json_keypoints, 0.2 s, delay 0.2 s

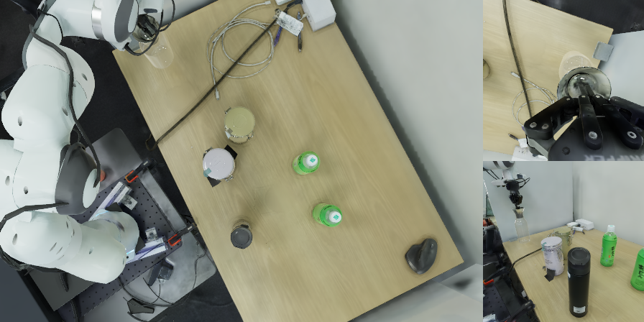R 443 411 252, 0 0 -100, -14 99 0, 5. Camera 399 -127 1361, 4 6 -100, 81 -58 0
{"arm": {"points": [443.3, 411.1, 372.5, 444.9, 398.7, 252.5, 441.4, 423.5, 252.5]}}

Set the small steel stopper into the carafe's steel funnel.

{"arm": {"points": [442.5, 410.2, 371.9, 443.9, 399.0, 251.9, 440.9, 421.3, 251.9]}}
